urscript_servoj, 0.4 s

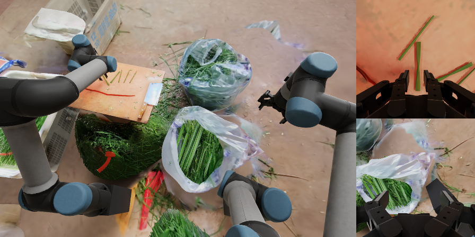R joints -204 -116 116 -89 -91 17, 329 -386 704, -2 -1 -100, -65 -76 2, 85. L joints -183 -50 83 -123 -90 -39, 709 480 432, 0 0 -100, 59 -81 0, 26. Camera -1 -30 1369, 42 2 -91, 3 -100 -1
servoj([-3.5523, -2.0260, 2.0184, -1.5496, -1.5844, 0.2954]) # right
rq_move(0) # right
servoj([-3.1959, -0.8690, 1.4503, -2.1543, -1.5706, -0.6853]) # left
rq_move(177) # left

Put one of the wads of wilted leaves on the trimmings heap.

servoj([-3.1970, -0.8571, 1.4506, -2.1599, -1.5765, -0.6774]) # left
rq_move(176) # left
